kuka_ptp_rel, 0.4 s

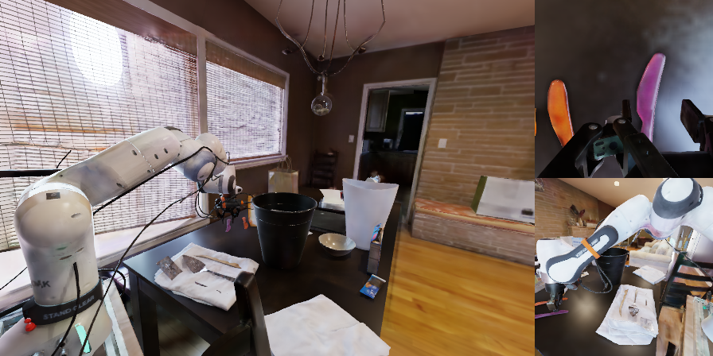R joints 1 60 34 -79 -36 136 -10, 678 350 48, 10 12 -99, -81 59 -1, 50. Camera 8 -625 549, 69 69 -20, 71 -70 3

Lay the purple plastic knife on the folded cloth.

PTP_REL {A1 0.71, A2 2.09, A3 -0.64, A4 1.49, A5 -0.38, A6 0.76, A7 -0.07}
GRIP(50.4)
